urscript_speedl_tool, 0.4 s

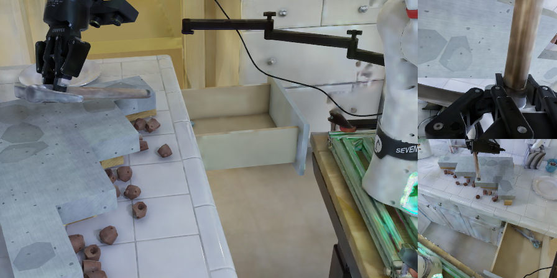R -256 375 776, -16 84 -51, 71 -26 -66, 31. Camera 569, 0 51 86, 100 0 0

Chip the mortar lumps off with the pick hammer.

speedl(in_tool([0.050, -0.122, -0.024, 0.18, 0.30, -0.29]), a=5)
rq_move(254)
